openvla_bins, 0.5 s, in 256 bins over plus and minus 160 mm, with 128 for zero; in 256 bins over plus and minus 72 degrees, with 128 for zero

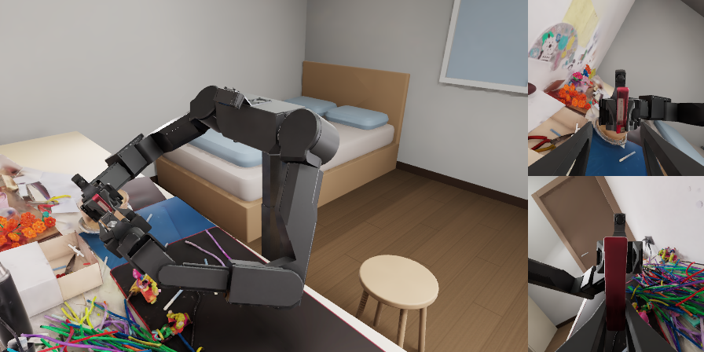R -414 94 992, 58 20 -79, -66 68 -32, 16. L -378 102 908, -73 -46 50, 65 -69 32, 47. Camera 730, 0 -91 -41

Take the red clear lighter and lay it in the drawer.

78 131 166 166 109 158 0 172 156 101 128 128 128 178
